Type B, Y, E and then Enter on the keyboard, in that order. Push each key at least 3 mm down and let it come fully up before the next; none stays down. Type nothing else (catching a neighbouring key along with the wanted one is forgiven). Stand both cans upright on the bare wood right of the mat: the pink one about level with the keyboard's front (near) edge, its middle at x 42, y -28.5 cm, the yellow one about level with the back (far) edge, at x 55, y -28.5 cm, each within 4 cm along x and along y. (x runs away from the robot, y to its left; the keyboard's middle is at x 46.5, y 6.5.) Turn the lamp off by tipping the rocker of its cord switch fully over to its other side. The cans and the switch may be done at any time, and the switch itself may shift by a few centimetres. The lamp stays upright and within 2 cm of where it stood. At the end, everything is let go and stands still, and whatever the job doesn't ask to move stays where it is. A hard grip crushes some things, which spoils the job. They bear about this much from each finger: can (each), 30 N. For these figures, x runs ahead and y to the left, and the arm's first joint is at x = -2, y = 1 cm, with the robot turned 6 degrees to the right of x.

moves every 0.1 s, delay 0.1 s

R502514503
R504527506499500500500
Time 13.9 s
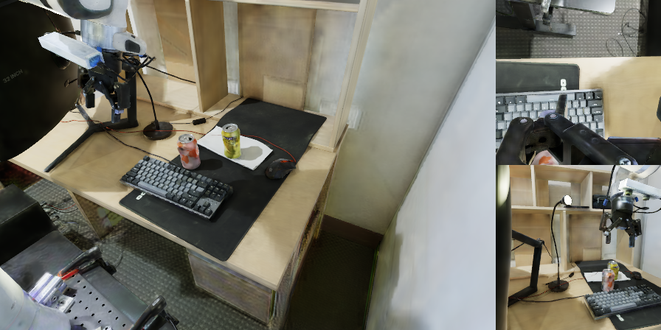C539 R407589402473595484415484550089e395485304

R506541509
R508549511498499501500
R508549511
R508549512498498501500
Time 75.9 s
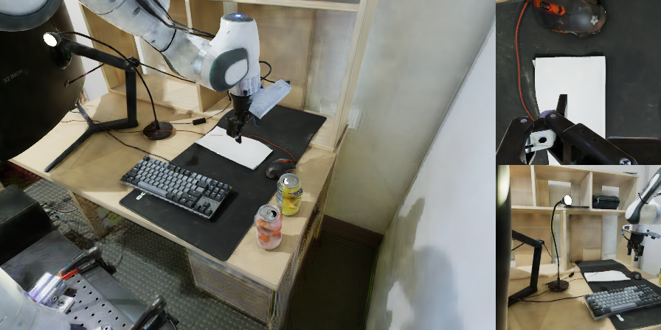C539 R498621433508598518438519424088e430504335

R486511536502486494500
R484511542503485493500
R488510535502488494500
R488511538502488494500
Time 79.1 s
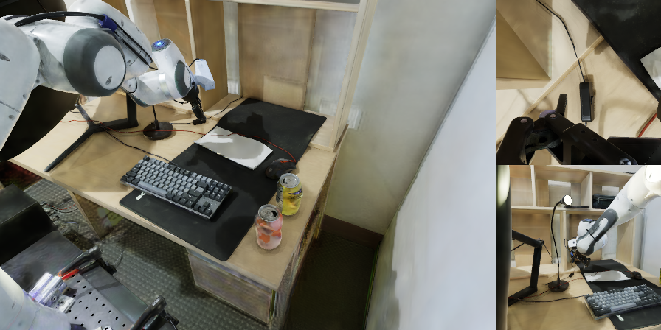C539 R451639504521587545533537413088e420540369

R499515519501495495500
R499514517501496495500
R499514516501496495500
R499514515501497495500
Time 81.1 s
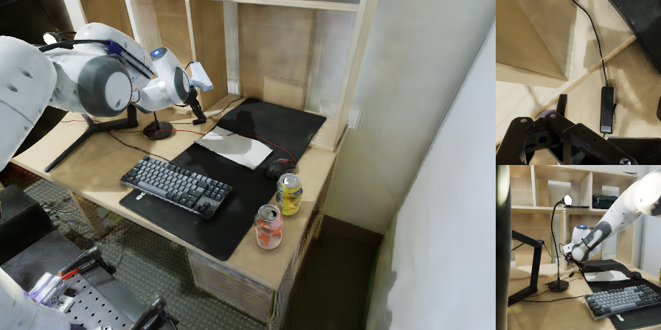C539 R450644512524584548541536416088e417551373

R499500498
R499500498
R499500498
R500500498
R500500498
R500500498
R500500498
R500500498
R500499498
R500499498
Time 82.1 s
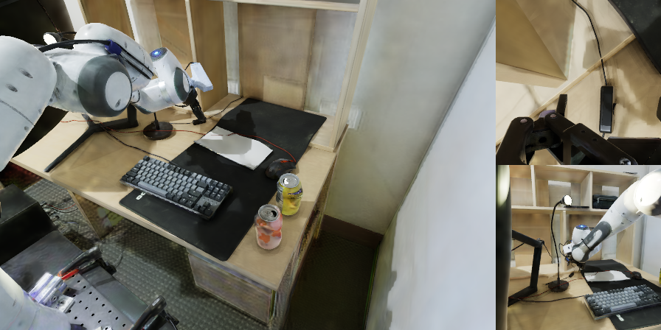C539 R450645512524584548541536416088e417551373

R500498499
R500498499
R500498499
R500498499
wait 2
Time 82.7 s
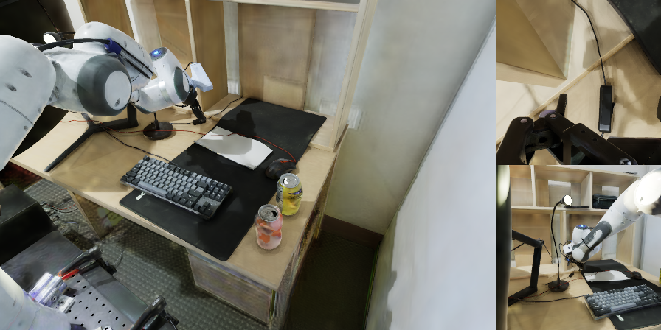C539 R449644512524584548541536416088e417551373

hold
hold
hold
hold
R499502503500500500460
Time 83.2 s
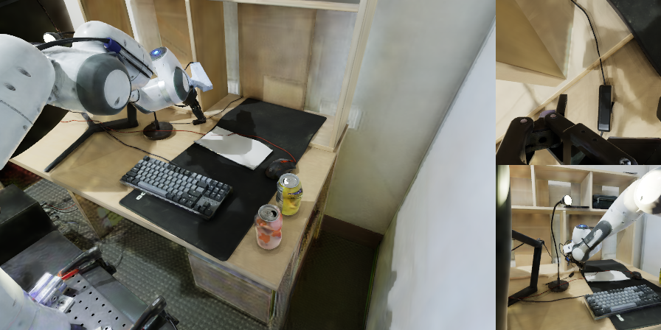C539 R450644511524584548541536416088e417550373

R498504505500500500460
R497506507500501500460
R497508508500501500463
R496511510500501500473
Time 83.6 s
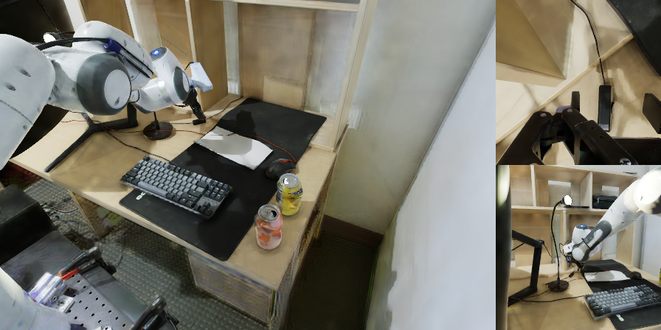C539 R449644511524585548541536416057e417550373

R497513511500501500482
R498514512501501500493
R499515512
R499515512
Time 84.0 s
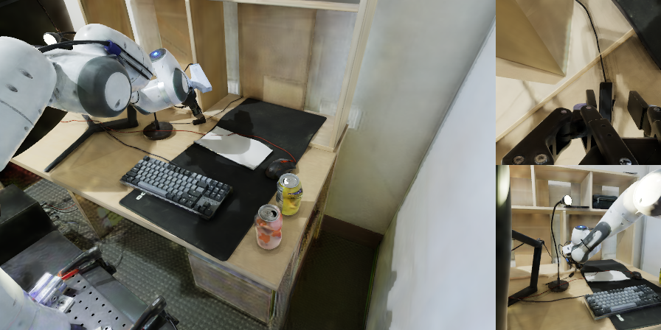C539 R448646512524585547540535416039e417552373

R500515511
R499515511
R500514510
R500514510
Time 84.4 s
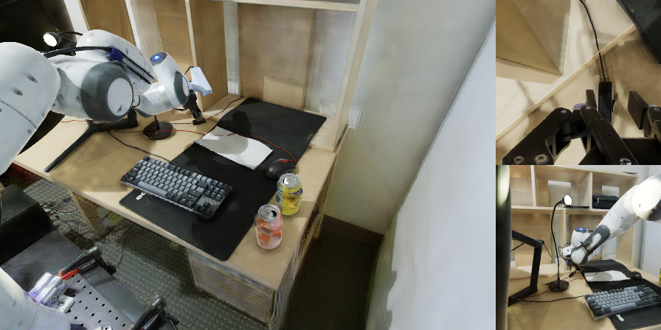C539 R448649512524585547540535416039e417555374

R500514510
R500513510
R500511510
R500509510
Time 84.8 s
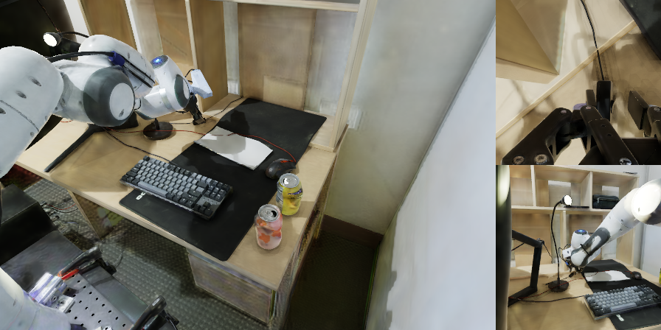C539 R448652512524585547540535415039e417557374

R500507509
R499505509
R499505509
R499505509
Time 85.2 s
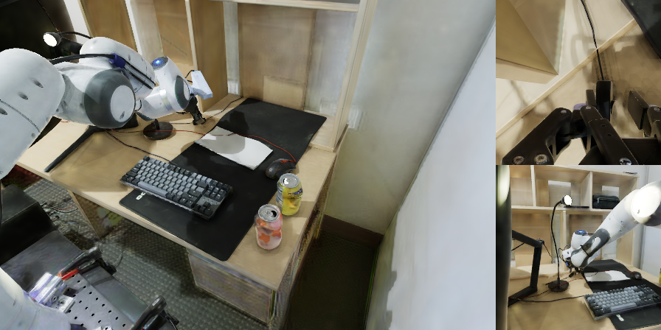C539 R448653512524585547540535415039e417558374

R500503509
R502498509
R500500500500500500500
R500500500
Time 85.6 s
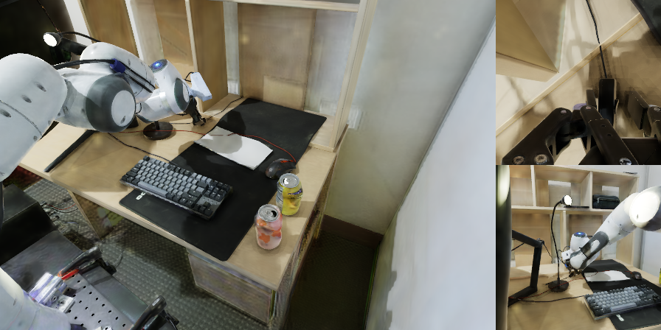C539 R448655513524585547540535416039e416561375

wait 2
R502498501
R503495503
R503495503
R503495503
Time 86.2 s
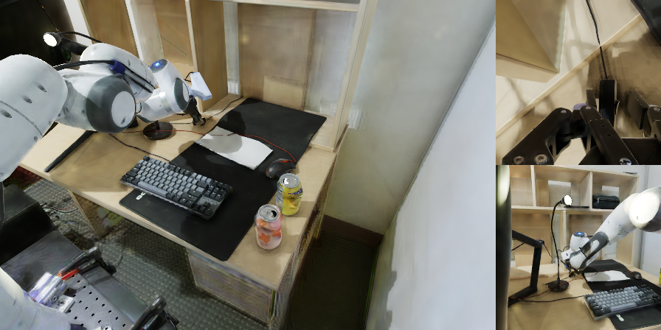C539 R448655513525585547540535415039e416561375

R501495503
R501495503
R500495503
R500496502
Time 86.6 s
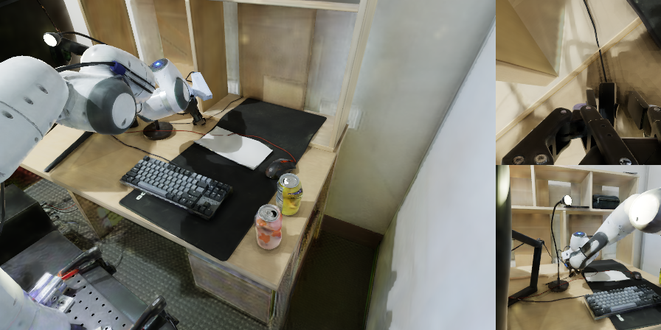C539 R449654514525585547540535415039e416562375

R499497502
hold
hold
hold
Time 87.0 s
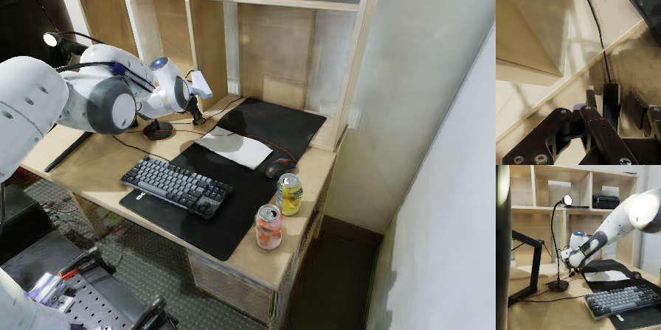C539 R448653514525585547540535415039e416562375

hold
hold
hold
hold
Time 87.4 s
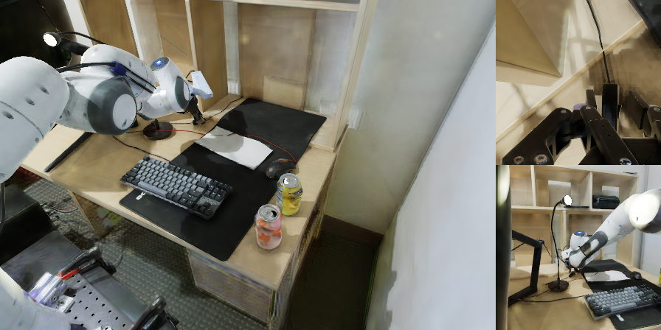C539 R448654514524585547540535415039e416562375

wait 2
R500500500500500500469
R500500500500500500469
R500500500500500500471
R500500500500500500481
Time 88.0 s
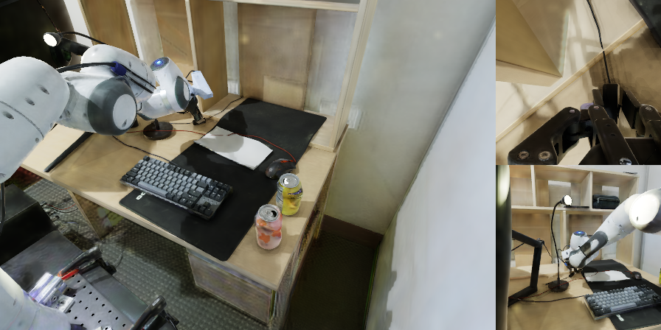C539 R448653514524585547540535416019e416562375

R500501499500500499489
R500501499500500499489
R500500499500500499489
hold
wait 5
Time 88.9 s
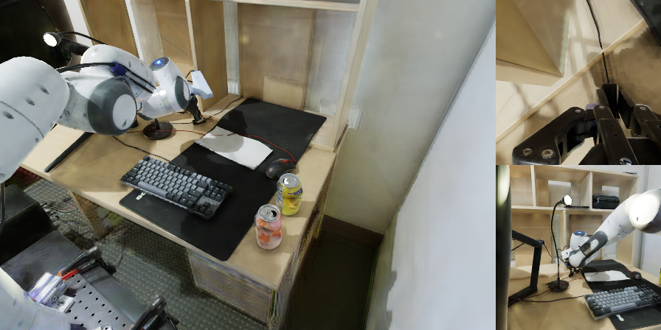C539 R448653514524585547540535416019e416562375

hold
hold
hold
hold
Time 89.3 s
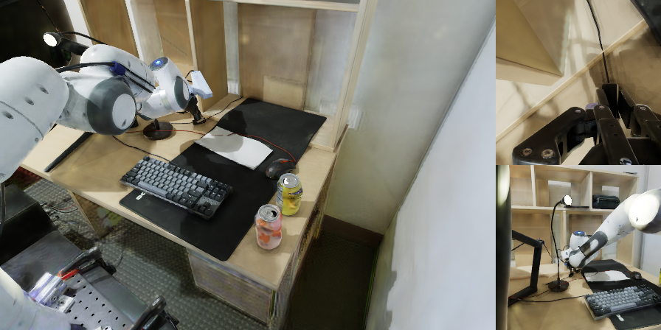C539 R448653514525585547541535416019e416562375

R501500499500500501540
R501500499500501501540
R501500499500501501540
R501498500501501501532
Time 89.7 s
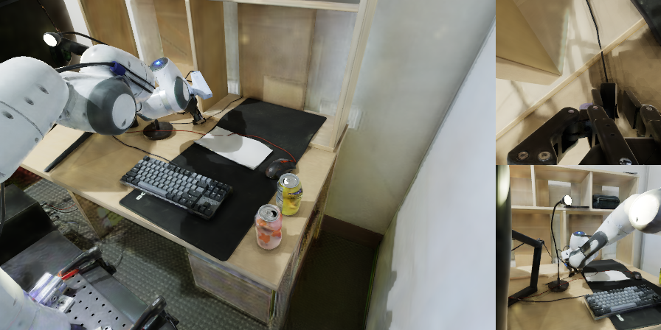C539 R448654514525585546541534415038e416562375

R501497501501500500522
R501497501501500500513
R500497501
R500498500
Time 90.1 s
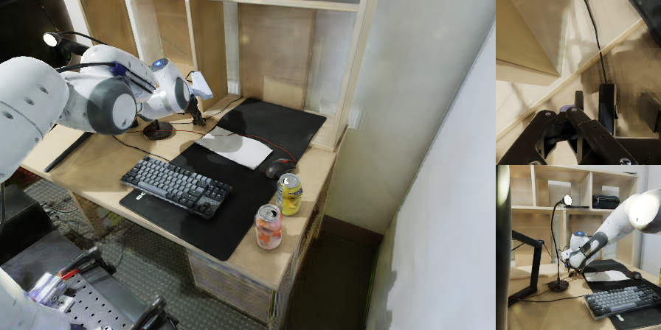C539 R449654514525585547540535416060e416562375

R499498500
hold
hold
hold
hold
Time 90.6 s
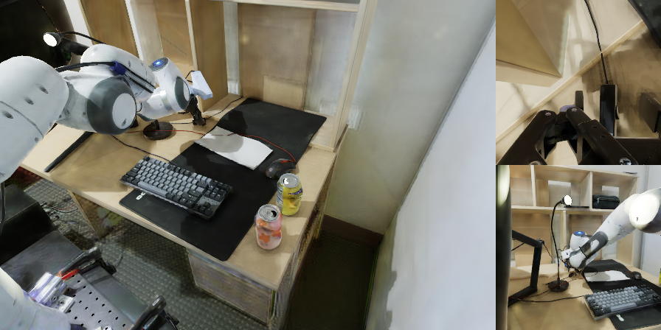C539 R449653514525585547540535416060e416562375

hold
R498486498
R497471496
R495452491
